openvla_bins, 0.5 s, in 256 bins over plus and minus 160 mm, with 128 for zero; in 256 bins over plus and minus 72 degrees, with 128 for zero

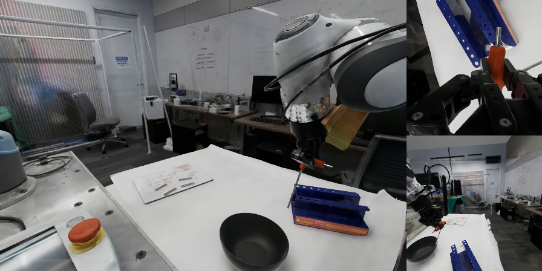R 288 68 524, 39 72 57, -69 64 -34, 21. Camera 472, -2 -95 -32

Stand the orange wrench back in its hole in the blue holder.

155 127 140 141 143 110 0
